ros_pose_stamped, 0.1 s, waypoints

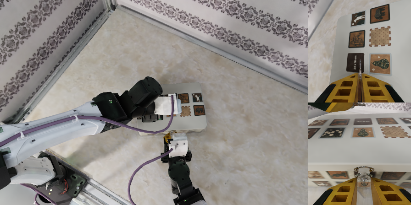R 309 13 52, 77 52 -36, 56 -83 1, 15. L 376 89 125, 58 -33 -74, -76 -54 -36, 1. Camera 164 12 752, 30 16 -94, 49 -87 1
right_pose: {position: {x: 0.3088, y: 0.0134, z: 0.0522}, orientation: {x: -0.787, y: -0.243, z: -0.542, w: 0.164}}
right_gripper: {position: 0.0154}
left_pose: {position: {x: 0.3763, y: 0.0893, z: 0.1255}, orientation: {x: -0.800, y: 0.479, z: -0.361, w: 0.007}}
left_gripper: {position: 0.0012}

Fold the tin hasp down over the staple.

right_pose: {position: {x: 0.3121, y: 0.0141, z: 0.0532}, orientation: {x: -0.785, y: -0.239, z: -0.546, w: 0.167}}
right_gripper: {position: 0.0148}
left_pose: {position: {x: 0.3760, y: 0.0894, z: 0.1246}, orientation: {x: -0.802, y: 0.476, z: -0.360, w: 0.005}}
left_gripper: {position: 0.0000}
